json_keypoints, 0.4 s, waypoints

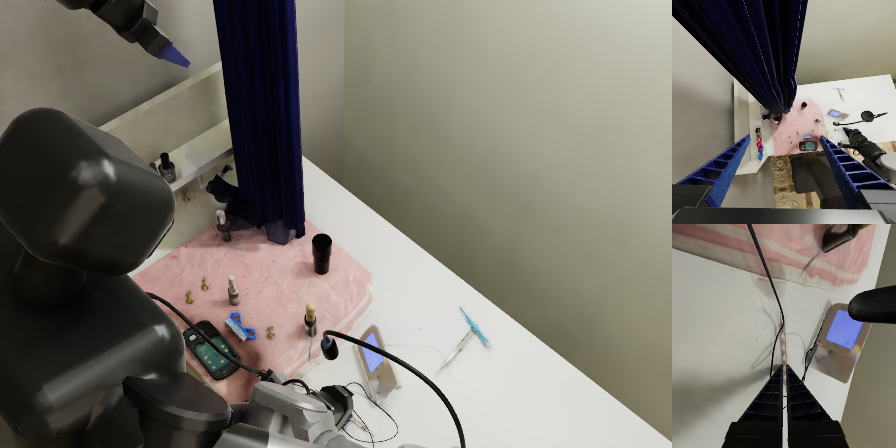R 308 -175 10, 58 11 -81, 81 3 58, 7. L 344 219 539, 58 -9 -81, -15 -99 0, 103. Camera -113 -574 1208, 45 45 -77, 71 -70 0
{"right": {"points": [238.3, -189.1, 106.8, 296.8, -175.8, 2.0, 318.4, -175.1, 17.6]}, "left": {"points": [274.3, 229.5, 635.9, 334.8, 158.1, 538.7, 353.7, 280.0, 539.1]}}

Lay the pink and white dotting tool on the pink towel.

{"right": {"points": [234.4, -182.2, 111.2, 297.3, -174.7, 8.8, 313.4, -176.1, 20.6]}}
